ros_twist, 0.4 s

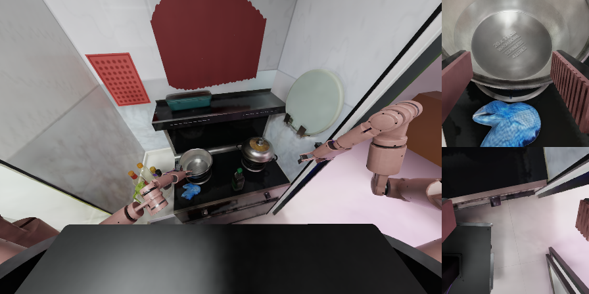R 436 -438 397, 30 0 -95, 4 -100 1, 81. L 497 220 233, 70 -16 -70, -18 -98 4, 58. Base. Camera 59 -1 903, 69 0 -72, 0 -100 0

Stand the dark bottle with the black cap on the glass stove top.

right_twist: {linear: {x: 0.000, y: 0.000, z: 0.000}, angular: {x: 0.00, y: 0.00, z: 0.00}}
right_gripper: {position: 0.081}
left_twist: {linear: {x: -0.095, y: 0.390, z: 0.042}, angular: {x: 0.11, y: 0.03, z: 0.94}}
left_gripper: {position: 0.059}
cmd_vel: {linear: {x: 0.000, y: 0.000}, angular: {z: 0.000}}
